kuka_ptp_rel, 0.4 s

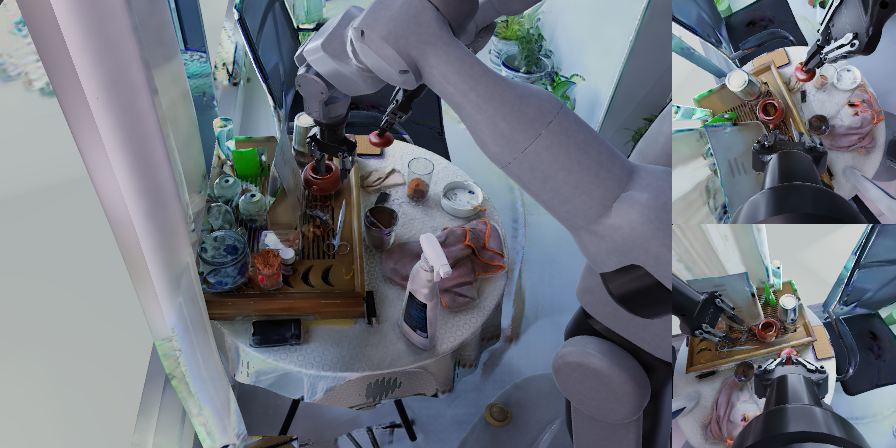R joints 61 69 -115 91 138 -25 10, 596 -75 178, 37 21 -91, 50 -87 0, 12. L joints -60 -81 123 -74 -94 29 35, 587 80 160, 10 -14 -99, -95 -30 -5, 42. Camera -17 713 974, 46 -49 -74, -73 -69 0

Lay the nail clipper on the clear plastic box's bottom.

R: GRIP(5.3)
L: PTP_REL {A1 1.59, A2 -3.29, A3 1.26, A4 4.34, A5 15.27, A6 -6.39, A7 11.02}
L: GRIP(53.7)
